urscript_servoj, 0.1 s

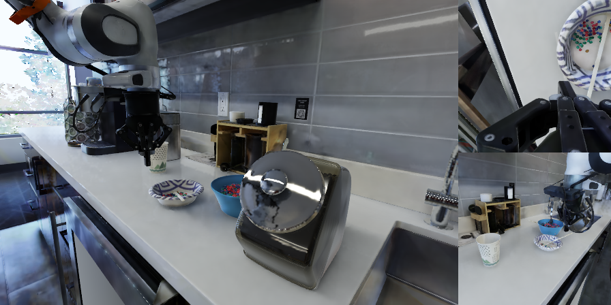R joints -11 -25 12 -152 4 129 118, 389 -6 128, -1 -4 -100, 85 -52 1, 1. Camera -6 -442 280, 86 46 -22, 48 -88 3
servoj([-0.1985, -0.4421, 0.2053, -2.6594, 0.0641, 2.2461, 2.0527])
rq_move(253)

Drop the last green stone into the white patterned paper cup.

servoj([-0.1597, -0.3828, 0.2475, -2.5905, 0.1065, 2.2367, 2.1006])
rq_move(255)
